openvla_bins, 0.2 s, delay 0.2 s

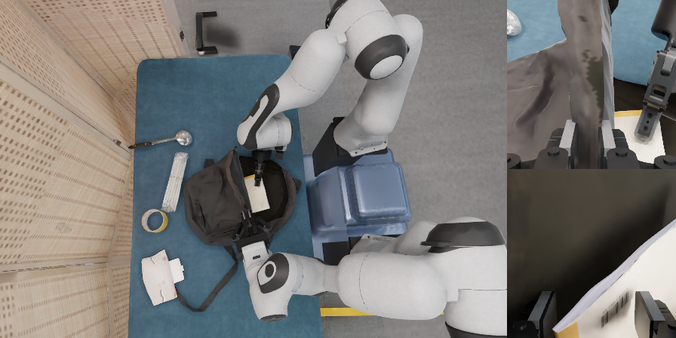R 19 39 1170, -9 82 56, -11 55 -82, 42. L -21 154 978, -22 -67 71, 96 -29 2, 11. Camera 1195, 0 -25 -97

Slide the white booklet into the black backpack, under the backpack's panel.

130 116 130 130 129 128 126 128 128 128 128 128 128 0
